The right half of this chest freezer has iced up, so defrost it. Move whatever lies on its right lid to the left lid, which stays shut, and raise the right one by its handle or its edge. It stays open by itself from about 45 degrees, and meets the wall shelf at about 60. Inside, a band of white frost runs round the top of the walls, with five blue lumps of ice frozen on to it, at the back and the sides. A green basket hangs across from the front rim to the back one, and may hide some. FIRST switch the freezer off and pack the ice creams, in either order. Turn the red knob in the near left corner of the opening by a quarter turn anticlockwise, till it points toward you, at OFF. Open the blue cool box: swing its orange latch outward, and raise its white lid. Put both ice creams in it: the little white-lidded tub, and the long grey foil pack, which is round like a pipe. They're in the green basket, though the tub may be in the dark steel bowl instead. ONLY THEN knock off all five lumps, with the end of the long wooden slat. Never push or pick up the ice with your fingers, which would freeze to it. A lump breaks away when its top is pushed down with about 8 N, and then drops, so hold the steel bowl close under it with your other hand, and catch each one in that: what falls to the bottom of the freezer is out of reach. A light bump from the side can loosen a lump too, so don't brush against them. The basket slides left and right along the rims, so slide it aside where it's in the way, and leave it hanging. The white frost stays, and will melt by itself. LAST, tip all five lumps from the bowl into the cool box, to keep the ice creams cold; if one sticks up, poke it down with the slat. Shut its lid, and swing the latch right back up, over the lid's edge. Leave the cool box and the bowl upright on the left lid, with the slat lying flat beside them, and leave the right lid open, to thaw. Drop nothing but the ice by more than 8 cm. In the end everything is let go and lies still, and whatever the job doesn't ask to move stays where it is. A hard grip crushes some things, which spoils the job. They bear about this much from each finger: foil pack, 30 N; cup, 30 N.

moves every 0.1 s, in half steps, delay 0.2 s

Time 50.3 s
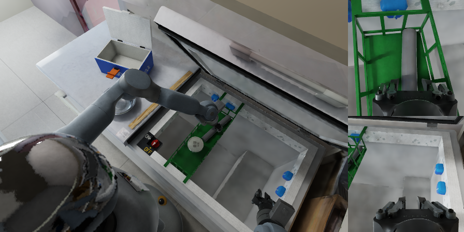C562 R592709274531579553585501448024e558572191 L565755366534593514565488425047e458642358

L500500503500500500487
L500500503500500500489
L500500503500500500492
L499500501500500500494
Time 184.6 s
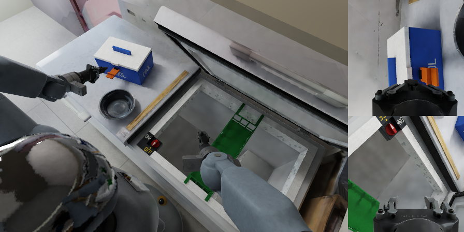C562 R527688324498579561491439579056e552562221 L415683419546543578478590463000e368567324

L495496485
L497496489
L500498494
hold
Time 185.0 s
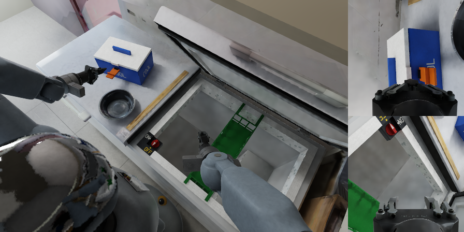C562 R527688324498579561491439579056e552562221 L414682417546543578478590463000e368566323

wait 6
L490518476
L481536454496500501500
L485534463493500502500
L494542480
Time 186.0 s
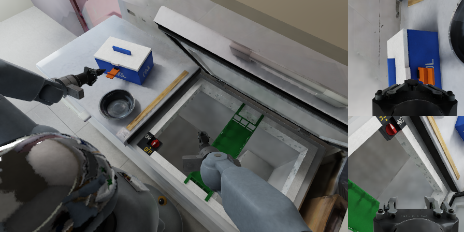C562 R527688324498579561491439579056e552562221 L412685413546544577478590462000e368567324

L494560483
L490554485
L493542502
L499544513
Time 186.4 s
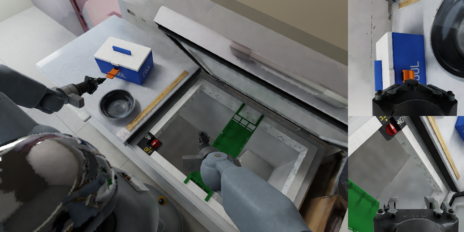C562 R527688324498579561491439579056e552562221 L412694408546545576478589461000e365572328

L509536531
L516520549
L514484546
L508460530
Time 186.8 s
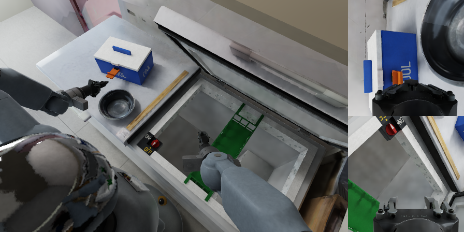C562 R527688324498579561491439579056e552562221 L413701414546545576478589461000e363577332

L509450528
L515452531
L516458535
L515462542
